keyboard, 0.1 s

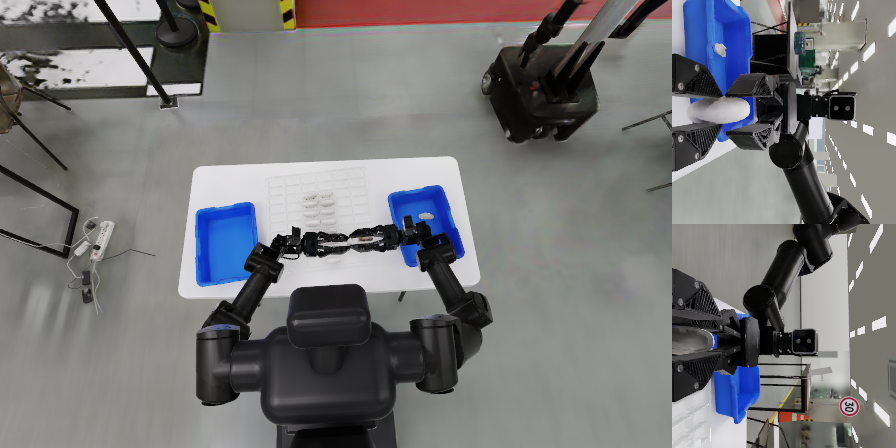R 56 1123 379, -99 6 -8, -8 1 100, 30. L 41 1155 381, 100 5 4, 4 0 -100, 23. Camera 1328, 0 93 37, 100 0 0

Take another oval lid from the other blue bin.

R> d9 f1 w1 i1 l3 z3 L> a11 w1 x23
